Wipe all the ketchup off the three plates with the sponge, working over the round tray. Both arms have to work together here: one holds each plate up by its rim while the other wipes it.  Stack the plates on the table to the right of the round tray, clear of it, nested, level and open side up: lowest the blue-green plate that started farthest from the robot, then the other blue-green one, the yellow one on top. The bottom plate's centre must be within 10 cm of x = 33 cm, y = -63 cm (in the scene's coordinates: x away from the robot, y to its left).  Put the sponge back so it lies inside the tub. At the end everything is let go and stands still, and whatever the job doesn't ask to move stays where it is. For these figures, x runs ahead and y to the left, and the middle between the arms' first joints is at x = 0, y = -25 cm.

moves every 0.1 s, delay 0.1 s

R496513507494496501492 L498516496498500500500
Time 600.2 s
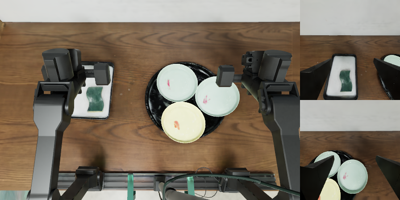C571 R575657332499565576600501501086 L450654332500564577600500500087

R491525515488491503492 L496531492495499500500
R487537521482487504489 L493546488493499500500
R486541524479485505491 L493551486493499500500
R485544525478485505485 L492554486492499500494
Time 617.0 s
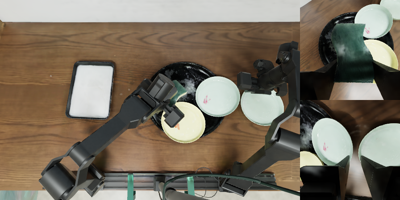C571 R598701327482598502598518491022 L518693314540583538568501426056

R496500501
hold
hold
hold
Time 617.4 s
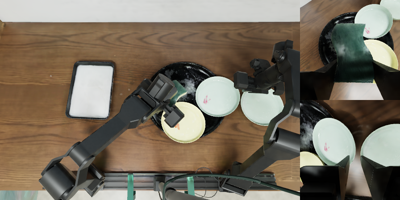C571 R598701327482598502598518492022 L518693314540583538568501426056

hold
R500510499
R500519499501500499500
R498527499
R498528500502500499500
R497526500
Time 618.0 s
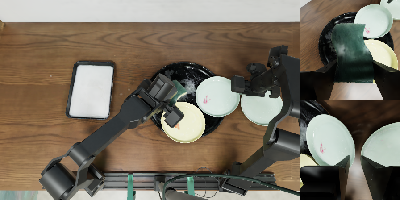C571 R597710326483599503598517492022 L518693314540583538568501426056

R497522501
R498513501
R499508501
R500503501500500500477
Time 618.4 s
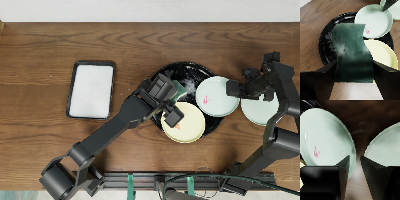C571 R596716326484599504598517492022 L518693314540583538568501426056

R499502500500500500477
R499501500500500500490
hold
hold
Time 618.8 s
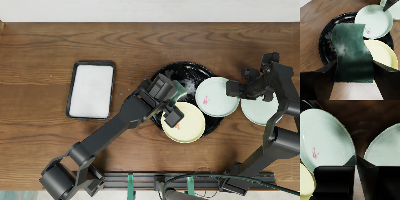C571 R596717326484599504598517492001 L518693314540583538568501426056

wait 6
R498491500
R497482501
R487476504500497502499
R477475506499495503499
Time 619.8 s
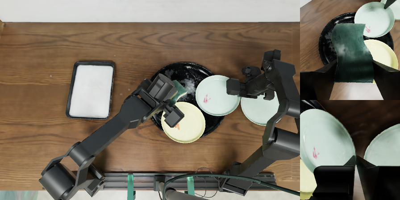C571 R593710327483598503598518494001 L518693314540583538568501426056

R463482509499489506499
R454489511498485508499
R450495512497482509499
R449495513497481509499
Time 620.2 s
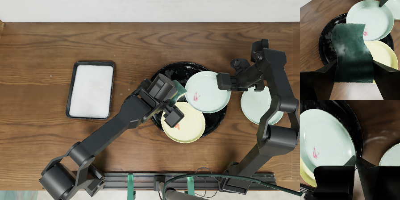C571 R578706331474596497596526511001 L518693314540583538568501426056

R451496512498482510499
R453497512498482509499
R466498508498487507499
R477498506499491504499
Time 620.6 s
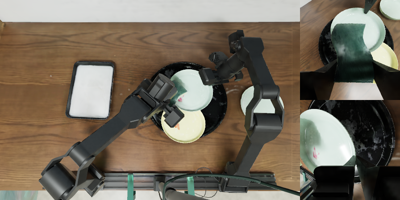C571 R559705336464592486586539532001 L518693314540583538568501426056

R490499502499496502499
R497500501
hold
hold
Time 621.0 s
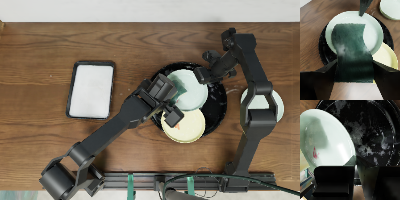C571 R557705337463592485585540534001 L518693314540583538568501426056

hold
hold
L509502507
L517504515499500501500
L523507520
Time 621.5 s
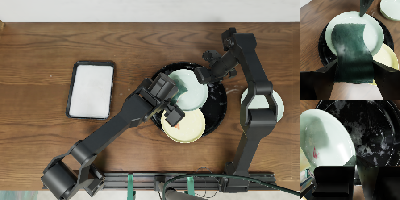C571 R557705337463592485585540534001 L521694317540584537567501426056

L524509520
L520515516
L517517512
L510519508501500498500
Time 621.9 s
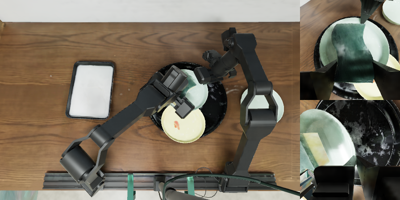C571 R557705337463592485585540534001 L530700324540584537567501426056

L505517506502500496500
L501516503502499495500
L500515502502500495500
L499511501502500495500
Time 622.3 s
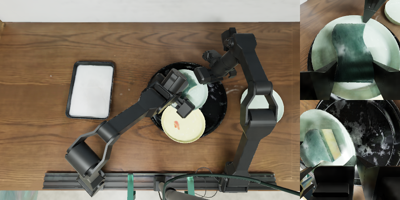C571 R557705337463592485585540534001 L530706325544580540568499427056

L500507500502500495500
L506503494501499498500
L513501488501500501500
L514500488501500502500
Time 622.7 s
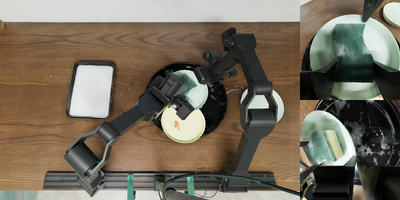C571 R557705337463592485585540534001 L534707322547578542567499426056

L511500491
L505501495
L501502498
L494502505499500499500
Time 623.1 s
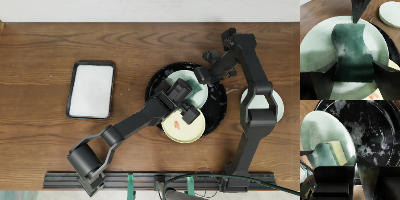C571 R557705337463592485585540534001 L536707321546578542568500426056

L487502511498500498500
L485503512498500497500
L488502509499501497500
L493502505
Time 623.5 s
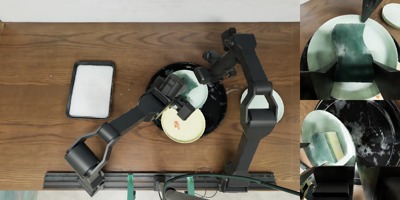C571 R557705337463592485585540534001 L531707325549577541568495427056

L496501502
L506500494
L513500489500499501500
L514500488
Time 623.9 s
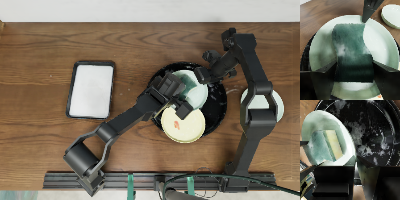C571 R557705337463592485585540534001 L534707323550577541568496426056

L511501490501500501500
L506501495
L502501499
L493501505499499502500
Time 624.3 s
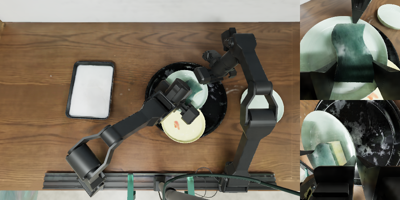C571 R557705337463592485585540534001 L536707321549577542568497426056

L486502511500499503500
L485502512500500503500
L489501509500500503500
L494501505
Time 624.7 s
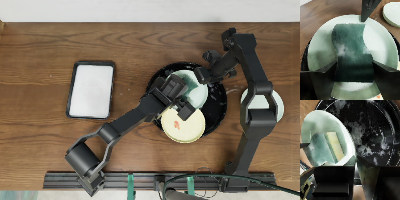C571 R557705337463592485585540534001 L531707325546578542568499427056

L497501502
L500492500498501503500
L501483500496501506500
L496474496497500507500
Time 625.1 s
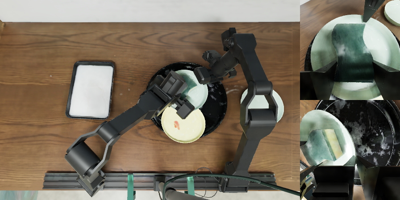C571 R557705337463592485585540534001 L531704325543581539568499426056

L489472491497500506500
L478477483499500503500
L471484477501500500500
L473493478
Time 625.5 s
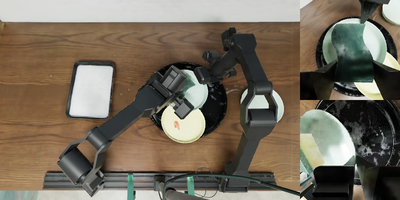C571 R557705337463592485585540534001 L522694318539584538568502427056

L479496483501500499500
L489498492
L496501497
hold
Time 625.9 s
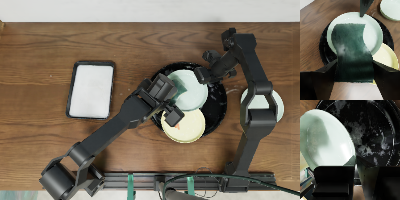C571 R557705337463592485585540534001 L518693315540583539568502427056

hold
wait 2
R517500495500506501499 L487500500500497500500
R535501489500512501499 L474500501500495500500
R552503484500517501499 L461501501499492500500
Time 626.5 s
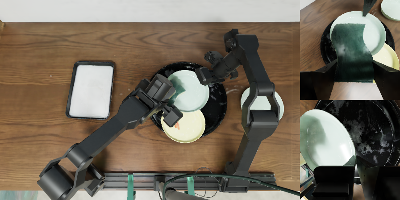C571 R566705334461591489588541525001 L511693315538583541571501430056

R559503483501519501499 L456501500499491500500
R561503481500520501499 L455501500500491500500
R561503481500520501499 L457500500500492500500
R561504481500520501499 L469500500500494500500
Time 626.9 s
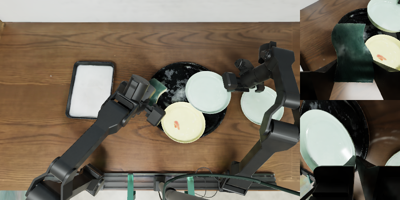C571 R591706326458591500591542499001 L494692315534583545579501439056

R561504482501520501499 L479500499500496500500
R561503482501520501499 L491501499
R562503482500520501499 L497501500
R559503482500519501499
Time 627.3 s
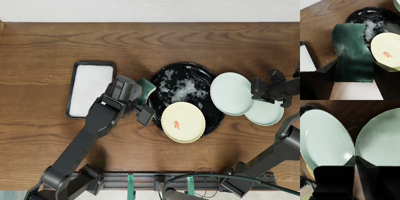C571 R616707319459590513587543474001 L491692315533583546581501441056

R557503483500518501499
R542503487500513501499
R528502492500509500499
R512501497500504500499
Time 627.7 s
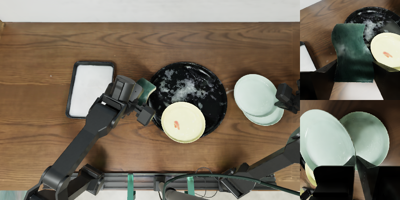C571 R631708314461590520581544461001 L491692315533583546581501441056

R504500499
hold
hold
hold
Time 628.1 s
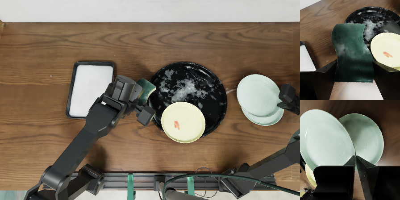C571 R631708314461590520580544460001 L491692315533583546581501441056

R510506497
R521511493
R526518490
R525521491499500499499
R517521494
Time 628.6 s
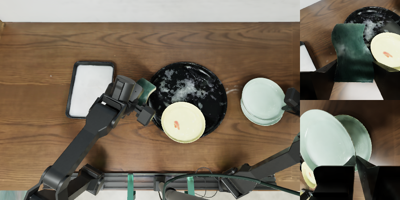C571 R639715311460590520580544459001 L491693315533583546581501441056

R510519497
R503514498
R501509499
R500503499500500500517
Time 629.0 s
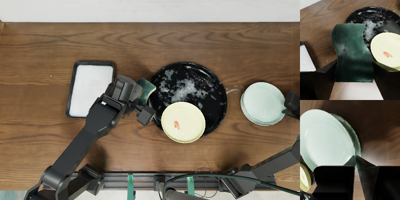C571 R642720310461590520580543460002 L491693315533583546581501441056

R499501499500500500517
R500501499500500500514
hold
hold
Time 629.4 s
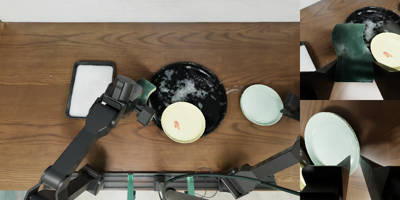C571 R642720310461590520580544459017 L491693315533583546581501441056

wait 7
R502492499
R505484497
R500474497499499500505
R493468497499498500505
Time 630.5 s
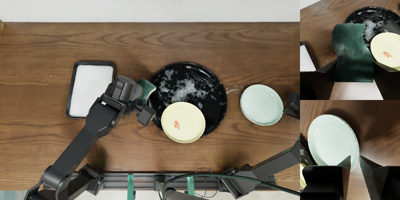C571 R643715309461590520580544459018 L491693315533583546581501441056

R473475498498494500505
R456484498497491500500
R442493497496489501500
R437495497496488501500
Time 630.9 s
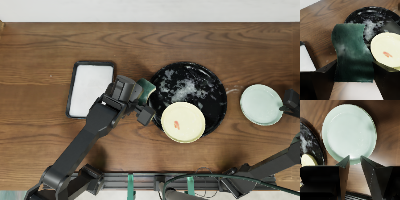C571 R624707308458590510585543469022 L491693315533583546581501441056

R436497497496487500500
R436497497496487500500
R435499497496488500500
R435501497495488500500
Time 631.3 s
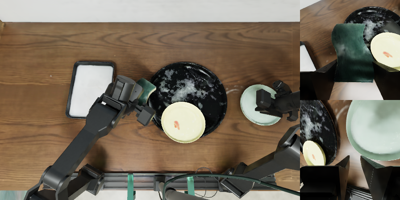C571 R602705307458591499589541481022 L491693314533583546581501441056

R436503497495487500500
R436504497496487501500
R439505497496488501500
R441505498496489501500
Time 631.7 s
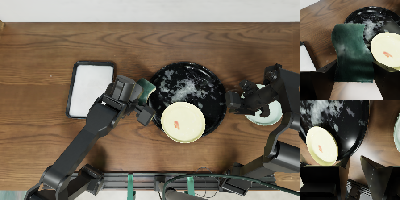C571 R577707306459590485591541494022 L491693314533583546581501441056

R457504498497492500500
R471502498498495500500
R488501499
R495500500
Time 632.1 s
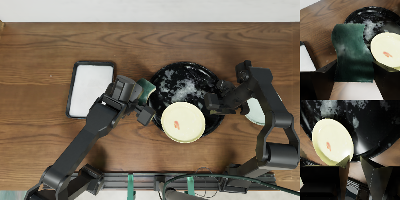C571 R564708305461590480592540501022 L491693314533583546581501441056

hold
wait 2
R497509498501500500500
R494519495502500500500
R491527493502500500500
